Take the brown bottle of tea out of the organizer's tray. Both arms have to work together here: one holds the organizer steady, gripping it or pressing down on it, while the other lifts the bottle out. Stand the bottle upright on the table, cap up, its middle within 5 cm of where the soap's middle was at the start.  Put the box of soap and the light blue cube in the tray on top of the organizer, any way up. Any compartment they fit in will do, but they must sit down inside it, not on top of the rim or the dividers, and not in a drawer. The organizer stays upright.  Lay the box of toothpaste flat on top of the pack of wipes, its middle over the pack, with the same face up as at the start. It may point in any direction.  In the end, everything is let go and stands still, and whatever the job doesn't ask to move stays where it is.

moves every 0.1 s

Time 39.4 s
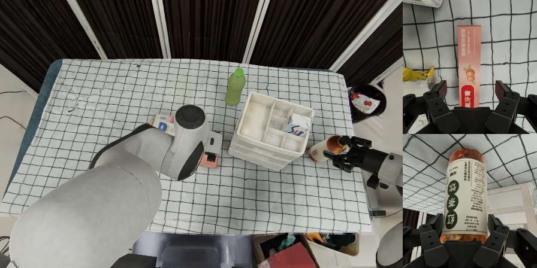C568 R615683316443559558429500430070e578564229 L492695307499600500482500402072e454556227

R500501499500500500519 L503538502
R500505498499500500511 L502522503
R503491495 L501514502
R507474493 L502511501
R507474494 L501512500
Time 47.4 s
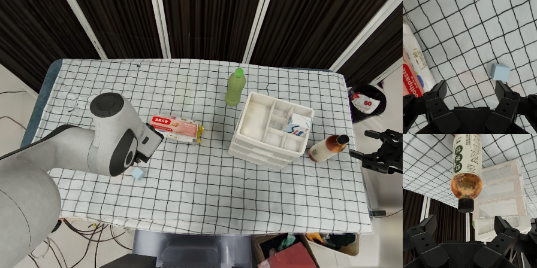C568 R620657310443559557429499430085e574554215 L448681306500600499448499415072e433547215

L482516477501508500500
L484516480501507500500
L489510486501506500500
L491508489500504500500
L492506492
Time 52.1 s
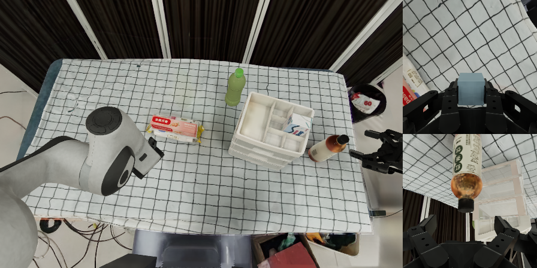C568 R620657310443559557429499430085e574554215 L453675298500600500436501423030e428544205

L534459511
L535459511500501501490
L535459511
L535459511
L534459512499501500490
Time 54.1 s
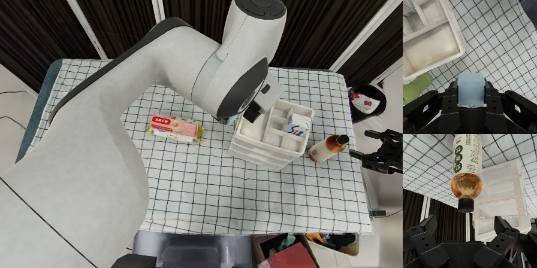C568 R620657310443559557429499430085e574554215 L519631319499600500433500426030e450552222

L521500508500501500490
L523498510
L536501513
L525504509
L521503509
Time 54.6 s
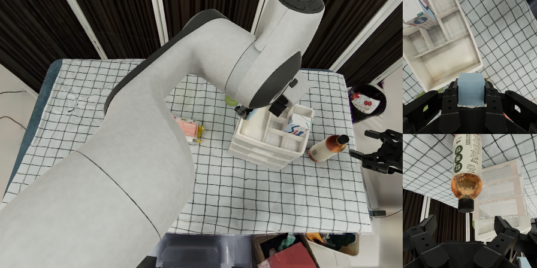C568 R620657310443559557429499430085e574554215 L531632323500600500432500427030e458558229

L523502510
L535505512500501500490
L525507508
L510516506
L503525504
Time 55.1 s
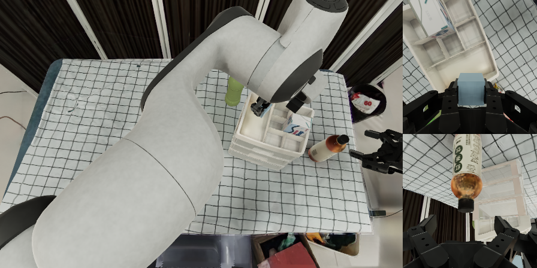C568 R620657310443559557429499430085e574554215 L542636327500600500432500427030e464565235

L507535504
L507536503
L502527502
L498522501
L499520501
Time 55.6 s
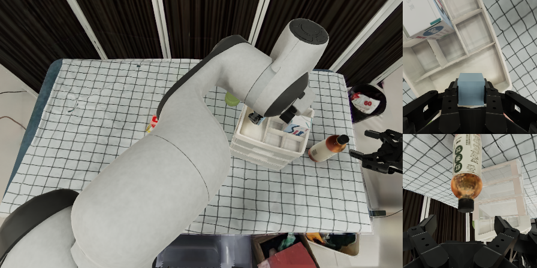C568 R620657310443559557429499430085e574554215 L543651328500600500432500427030e466568237

L500517501
L500513501
L500510501
L500509501
L500509501
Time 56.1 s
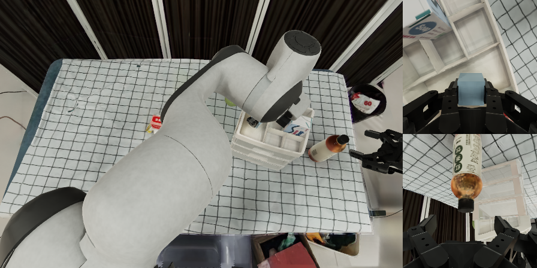C568 R620657310443559557429499430085e574554215 L544657328500600500432500427030e467569238

L500509501
L500509501
L500507501
L499504501
L499502501
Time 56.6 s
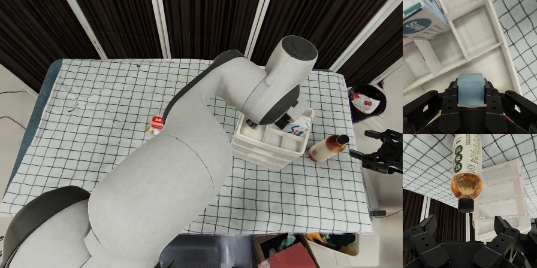C568 R620657310443559557429499430085e574554215 L544660328500600500432500427030e467570238

hold
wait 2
L500500500500500500522
L500500500500500500522
L500499500500500500522
L500499500500500500515
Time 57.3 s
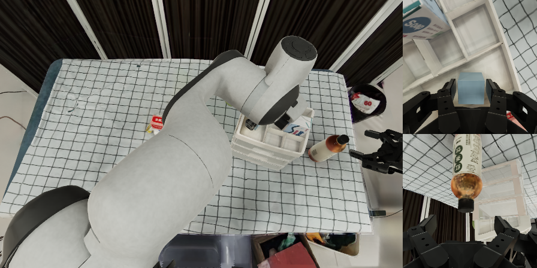C568 R620657310443559557429499430085e574554215 L544660328500600500432500427049e467569238

L500481500500500500507
L500463500
L499445499
L499443499
L500456499
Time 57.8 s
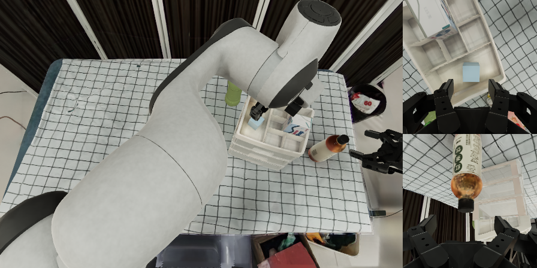C568 R620657310443559557429499430085e574554215 L544638328500600501432501427052e465567236

L500467500
L500485500
L500496500
L501503500
L501502500
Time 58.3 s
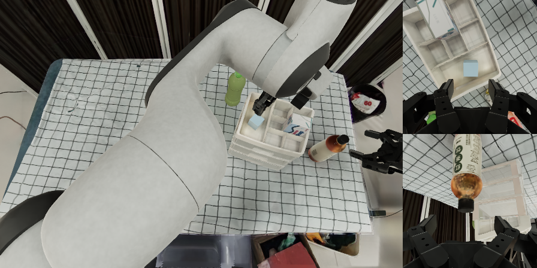C568 R620657310443559557429499430085e574554215 L544632328500600500432500427052e465567236

hold
hold
hold
hold
hold
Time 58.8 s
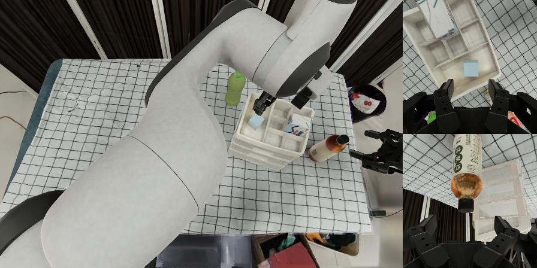C568 R620657310443559557429499430085e574554215 L544632328500600501432500427052e465567237

hold
hold
hold
hold
hold
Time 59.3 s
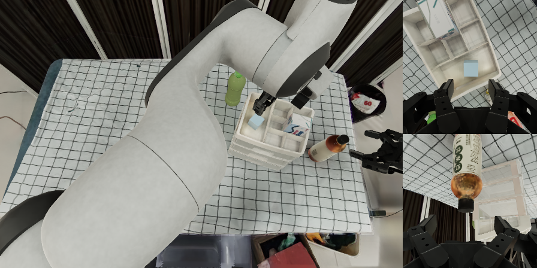C568 R620657310443559557429499430085e574554215 L544632328500600500432500427052e465567237

hold
hold
hold
hold
hold
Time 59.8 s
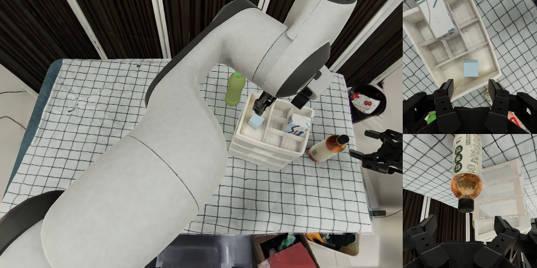C568 R620657310443559557429499430085e574554215 L544632328500600500432500427052e465567237

done
